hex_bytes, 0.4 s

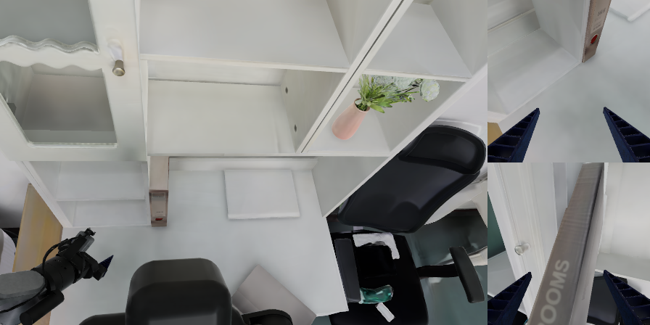R 366 1240 87, -10 41 91, -4 -91 40, 102. L -218 1112 303, 42 64 64, 84 1 -55, 89. Camera 1257, 18 84 50, 98 -21 0

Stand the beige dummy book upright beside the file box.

80681E84B7FA7FB7FF68E80080080080080080024B
